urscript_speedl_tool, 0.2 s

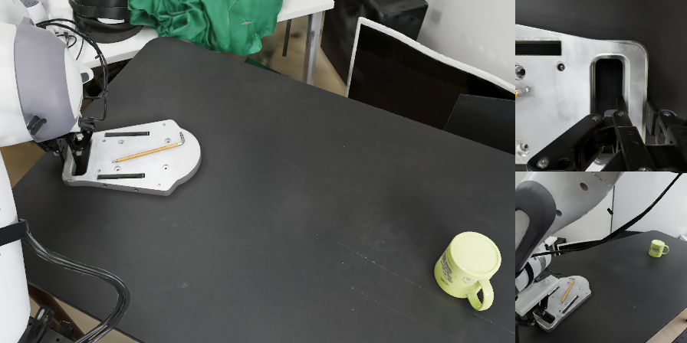R -396 862 640, 1 98 -20, -100 0 -5, 21. Camera 876, 0 82 58, 100 0 0

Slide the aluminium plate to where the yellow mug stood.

speedl(in_tool([0.056, -0.065, -0.021, 0.03, 0.00, -0.16]), a=5)
rq_move(255)
